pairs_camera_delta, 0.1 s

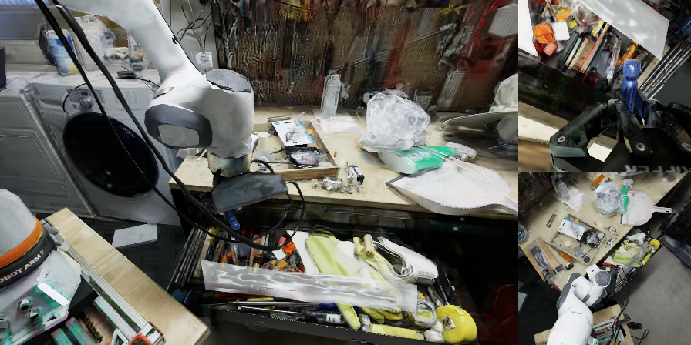R -72 101 624, -8 72 69, -92 22 -33, 20. Camera 438, -1 -80 -60

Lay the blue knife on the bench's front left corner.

position x=-26 y=-52 z=-29 rotation rx=+2.4 ry=-5.8 rz=-4.7 grip=-20
